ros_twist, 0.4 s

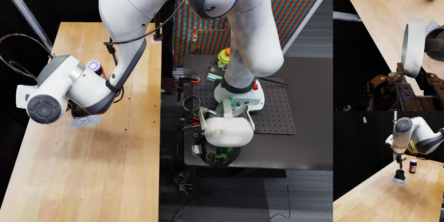R 680 145 213, 41 -56 -71, -57 45 -69, 19. Camera 248 536 884, 3 -45 -89, -100 -8 0

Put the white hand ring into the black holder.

twist: {linear: {x: 0.002, y: -0.001, z: 0.000}, angular: {x: 0.00, y: 0.01, z: 0.00}}
gripper: {position: 0.000}
